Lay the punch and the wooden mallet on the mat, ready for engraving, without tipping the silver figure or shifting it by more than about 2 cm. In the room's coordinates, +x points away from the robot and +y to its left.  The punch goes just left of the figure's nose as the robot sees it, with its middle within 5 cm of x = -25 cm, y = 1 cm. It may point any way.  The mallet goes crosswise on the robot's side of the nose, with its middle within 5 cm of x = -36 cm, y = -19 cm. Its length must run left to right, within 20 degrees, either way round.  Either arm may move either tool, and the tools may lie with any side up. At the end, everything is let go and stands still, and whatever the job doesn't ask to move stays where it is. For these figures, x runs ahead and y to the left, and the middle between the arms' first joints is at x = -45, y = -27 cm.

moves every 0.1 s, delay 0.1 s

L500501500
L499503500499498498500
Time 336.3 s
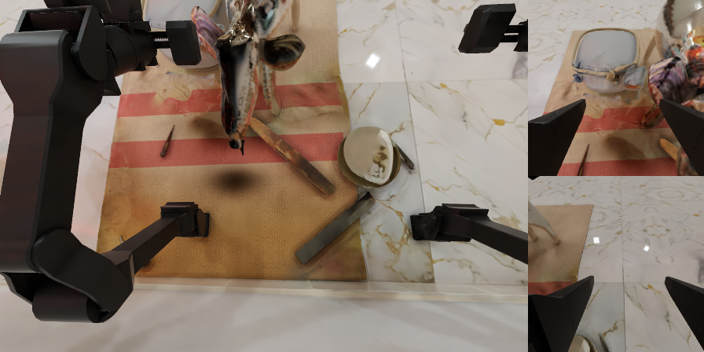C577 R600591337502566575600500498086 L446589338502565576600501497087

L496506501498495496500
L494508501497493494500
L494511501496491492500
L492514500495489491500
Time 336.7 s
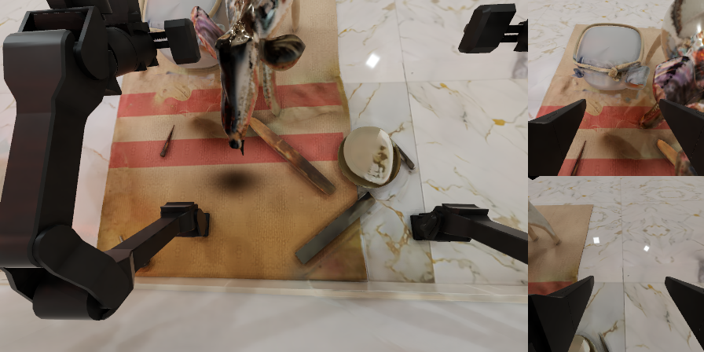C577 R600591337502566575600500498086 L445591339500567574600495504086

L491517500494487489500
L489519500494485488500
L488521500493484487500
L487522499493482486500
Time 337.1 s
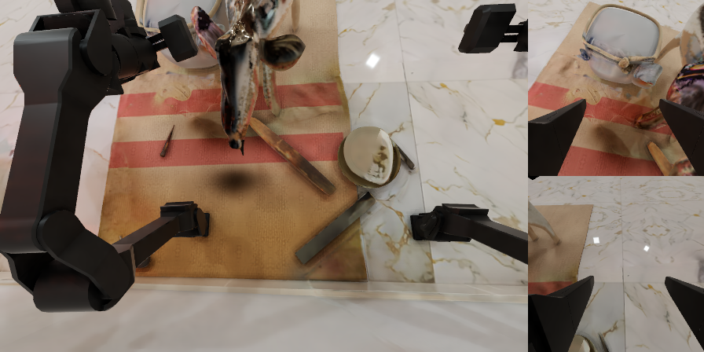C577 R600591337502566575600500498086 L441598339497573569595482523086

L487522498493480485500
L486524496493477484500
L486526495492476483500
L485526494492475484500
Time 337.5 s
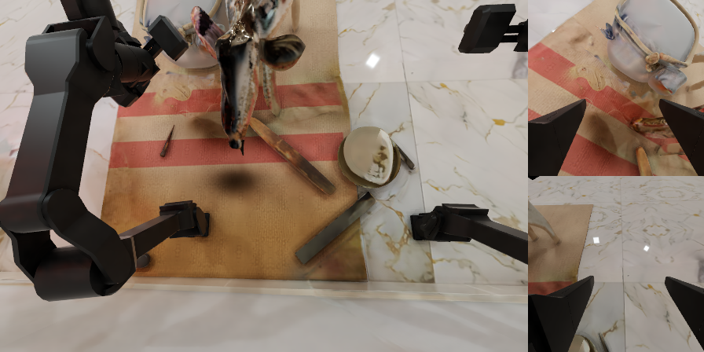C577 R600591337502566575600500498086 L436607338494580560579467552086

L484527493492473484500
L485527492492472484500
L485528491492470484500
L485527489492470485500
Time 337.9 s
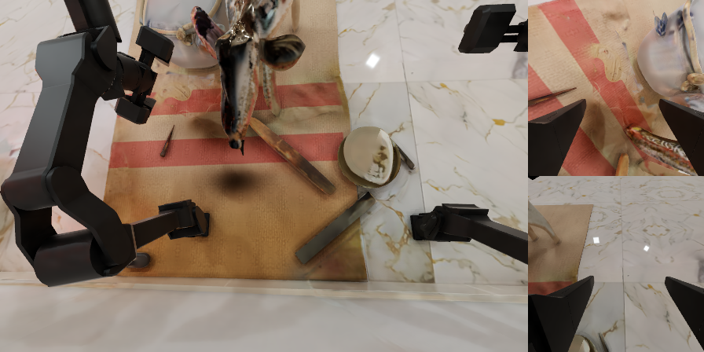C577 R600591337502566575600500498086 L430617335492588548545460580086

L485527488493469485500
L486526487493469486500
L487526486493469487500
L487524485492469488500
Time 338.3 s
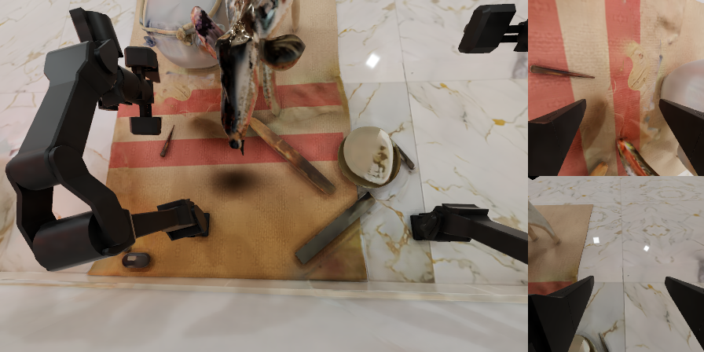C577 R600591337502566575600500498086 L423628330491593535499465594086

L488524485492468488500
L490523484493469489500
L490522484493470491500
L491520484493471492500
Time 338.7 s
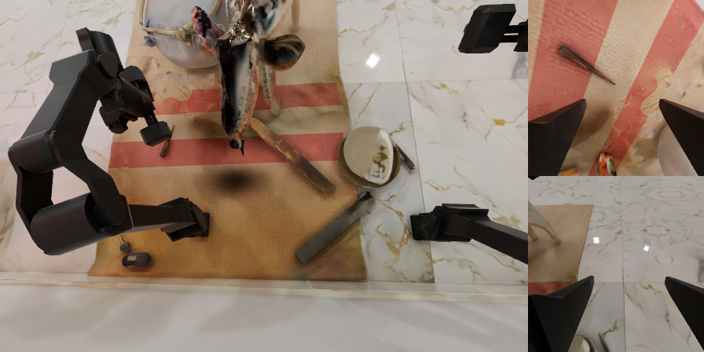C577 R600591337502566575600500498086 L418637324493597521454478586086

L493519484493472492500
L493517484494473493500
L494516485494474494500
L495515485494476495500
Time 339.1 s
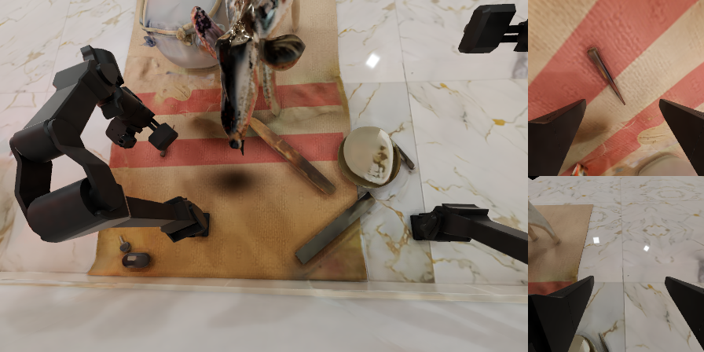C577 R600591337502566575600500498086 L415644318496599510424491564086

L497513486494479496500
L497511488495481497500
L497509490496483497500
L498508491496486498500
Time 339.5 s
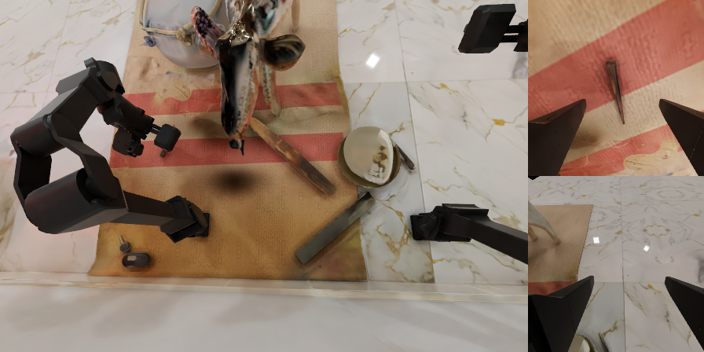C577 R600591337502566575600500498086 L414649312499600502408499540086

L499506493497489498500
L499504495498492499500
L499503497499496499500
L500502498
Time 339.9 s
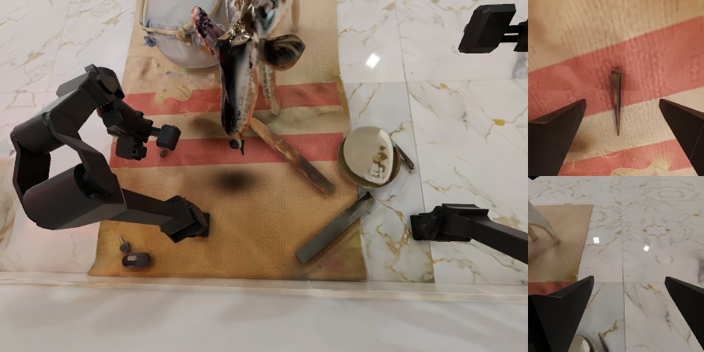C577 R600591337502566575600500498086 L413651310501600498404502526086

hold
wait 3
L501501501500500500488
L502502502500500500488
L502503503
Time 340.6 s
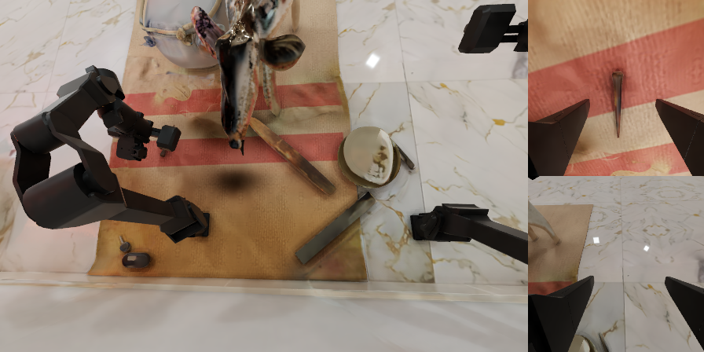C577 R600591337502566575600500498086 L413651309501600498404502526074

L502503503
L502502502
L502502502500500500489
L501503503500500500488
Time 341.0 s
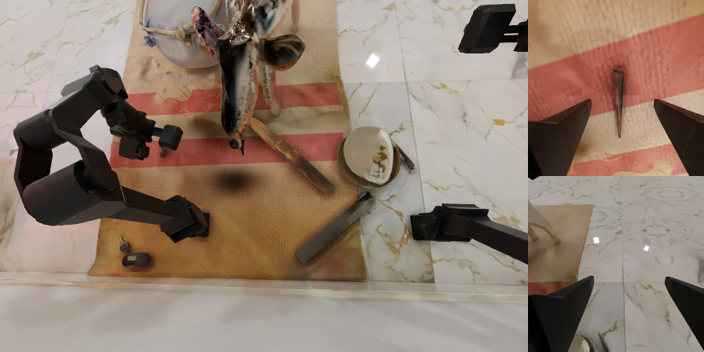C577 R600591337502566575600500498086 L414652310501600498404502526069

L501503504
L502503504
L502502503
L501502502500501500485
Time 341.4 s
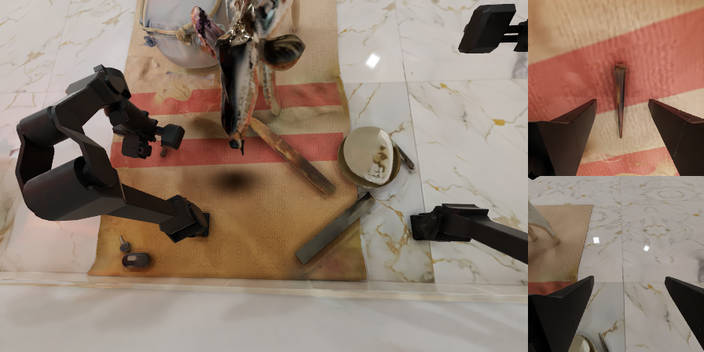C577 R600591337502566575600500498086 L414654312501600498404502526061

L501503502500501500485
L501504502
L501504501500500500506
L500503502
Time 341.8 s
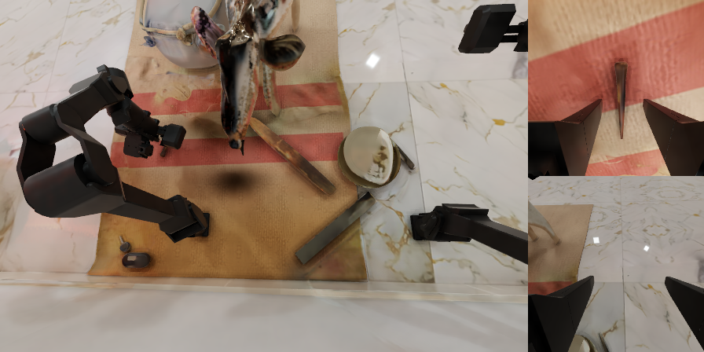C577 R600591337502566575600500498086 L415655312501600498404502527046

L501503501
L501504500
L500505500
L500505501
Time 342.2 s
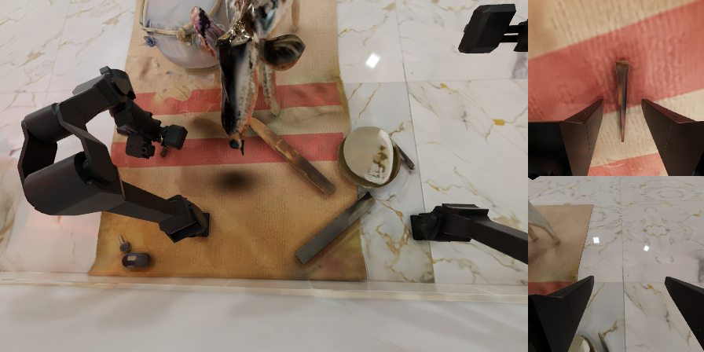C577 R600591337502566575600500498086 L415656312501600498404502527044

L500503500
L500500500
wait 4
L500500500
L500500500500500500460
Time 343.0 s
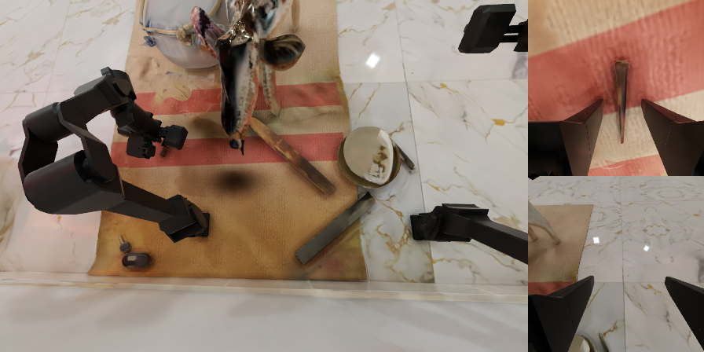C577 R600591337502566575600500498086 L415657313501600498404502527044

L500500500500500500460
L500500500500500500470
L501500499500500500491
L500500499500500500494
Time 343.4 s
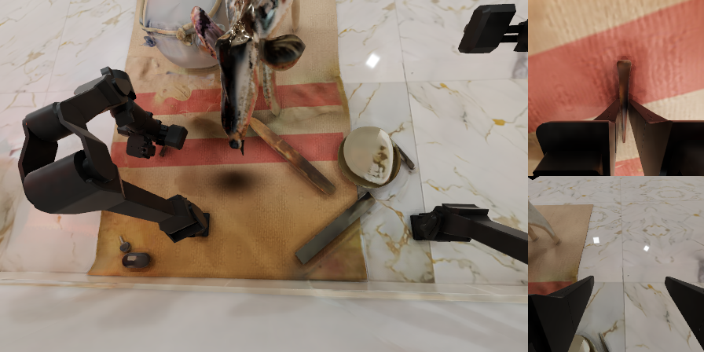C577 R600591337502566575600500498086 L415657313501600498404501527007

L500500500500500500494
L500500500500500500494
L501495500
L501491500
L507483498
L514478495
L510484498
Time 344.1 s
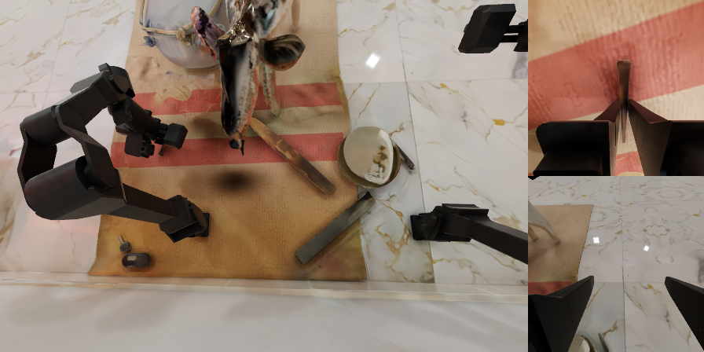C577 R600591337502566575600500498086 L417652312501600498404501528007

L503495499
L498499501
hold
hold
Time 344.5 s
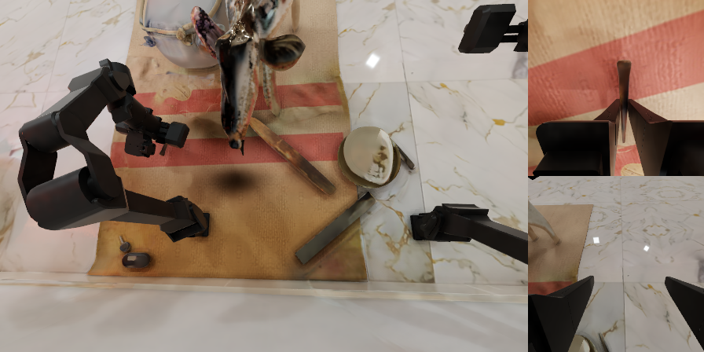C577 R600591337502566575600500498086 L419650311501600498404502527007

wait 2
L507500499500504500494
L527502494500516500494
L548506486500530500494
L558509476500539500494
L555510470500541500494
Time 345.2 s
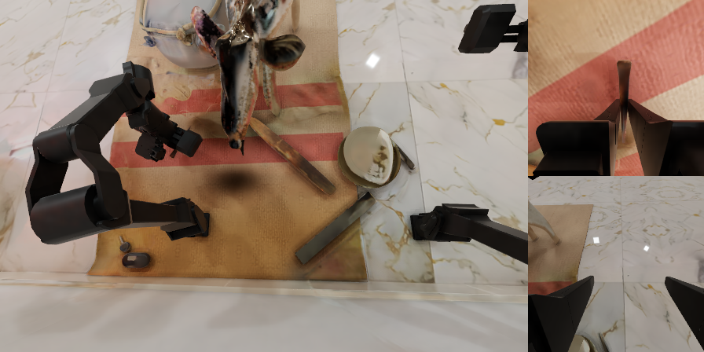C577 R600591337502566575600500498086 L431651308501600498415502553007

L543510469499536500494
L526508479500524500494
L510504491500510500494
L502501498
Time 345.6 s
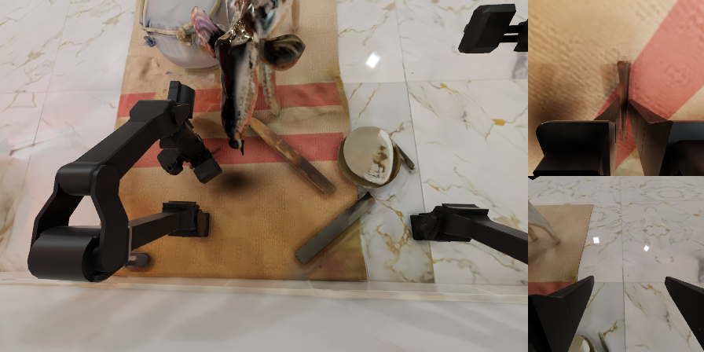C577 R600591337502566575600500498086 L447654298501600497444503583007

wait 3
L500502500
L500505500501499500494
L500506500
L499505500
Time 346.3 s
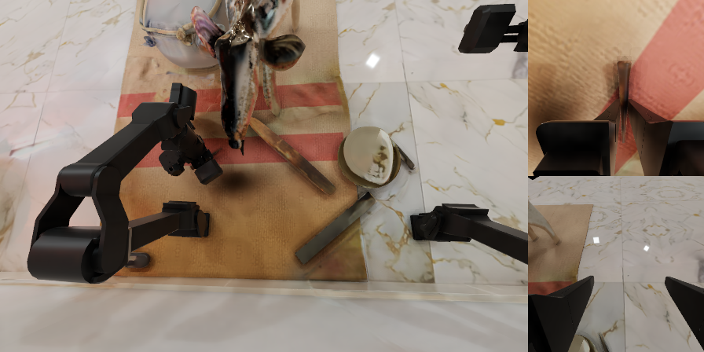C577 R600591337502566575600500498086 L447655298501600498444502583007

L499503501
L500503500
L501501500500500500524
L500501499499500500524
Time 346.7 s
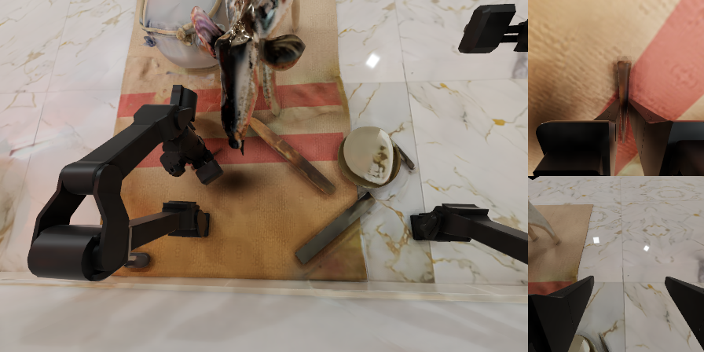C577 R600591337502566575600500498086 L447657298501600498444502583008

L500500500500500500520
hold
hold
hold
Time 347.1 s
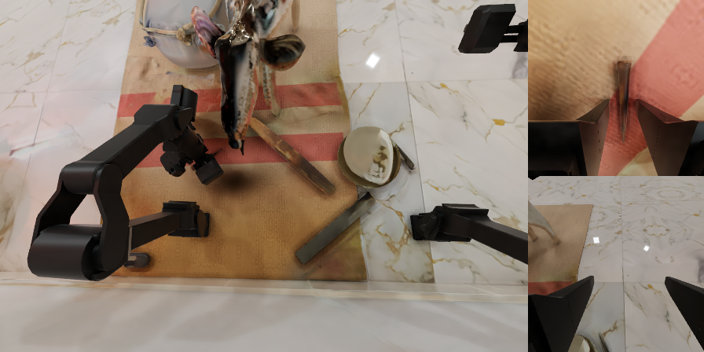C577 R600591337502566575600500498086 L447657298501600498444502583030

hold
hold
L495490499500500500540
L489479499500500500540
L474468498500500500540
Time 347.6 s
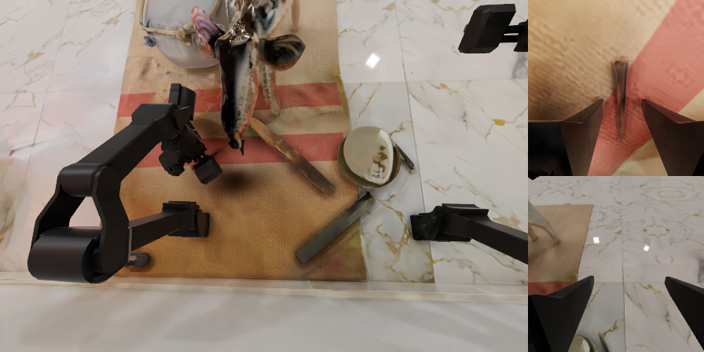C577 R600591337502566575600500498086 L446654298501600499444501583055

L462463495500501500520
L455462494500501500507
L454464494
L472479497
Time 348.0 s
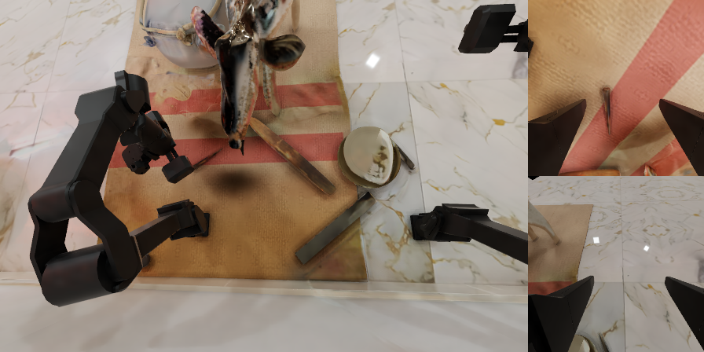C577 R600591337502566575600500498086 L431640296501600498444502583086

L491493499
hold
hold
hold
